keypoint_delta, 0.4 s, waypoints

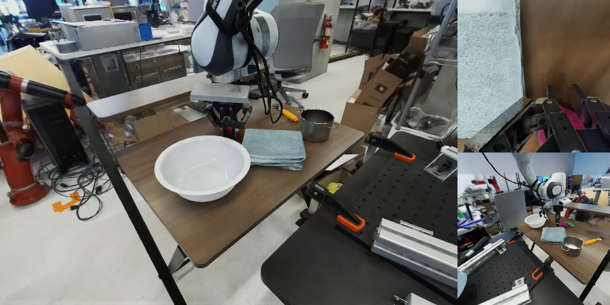R -8 354 586, 2 100 1, -97 2 24, 21. Camera 380, -2 58 81, 100 3 0

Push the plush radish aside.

R516503542499500497490499497
